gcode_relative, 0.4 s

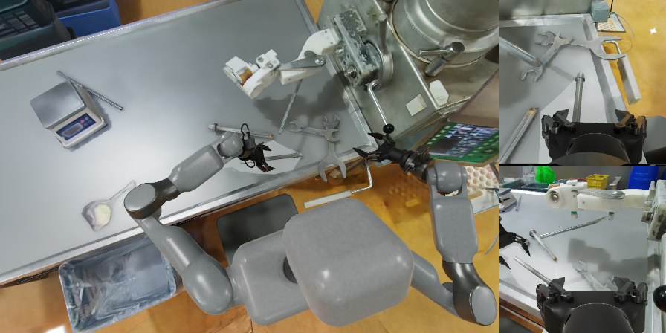R 300 -447 269, 74 32 -59, 40 -91 1, 89. L 385 -120 101, -16 -62 -76, -98 17 7, 89. Camera 115 85 1212, 24 -8 -97, -33 -94 0

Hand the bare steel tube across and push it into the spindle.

T2 G91 G1 X26.7 Y23.3 Z-19.1 A9.5 B-4.8 C-2.7 S89.4
